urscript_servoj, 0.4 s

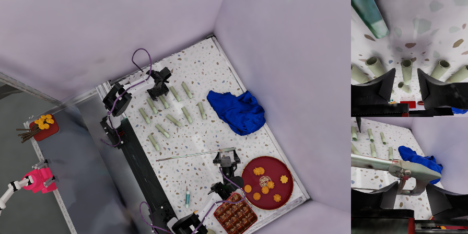R joints 6 104 60 27 -53 -34, 461 -135 169, 49 85 -17, 84 -41 35, 72. L joints 11 110 73 -53 0 -79, 333 332 23, -2 0 -100, 100 0 -2, 58. Camera 219 -13 1434, 9 13 -99, 84 -54 0
servoj([0.0971, 1.8067, 1.0455, 0.4655, -0.9305, -0.5999]) # right
rq_move(48) # right
servoj([0.1907, 1.9216, 1.2682, -0.9314, -0.0056, -1.3787]) # left
rq_move(89) # left

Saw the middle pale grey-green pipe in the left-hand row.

rq_move(168) # right
servoj([0.1770, 1.9311, 1.2738, -0.9322, -0.0049, -1.3757]) # left
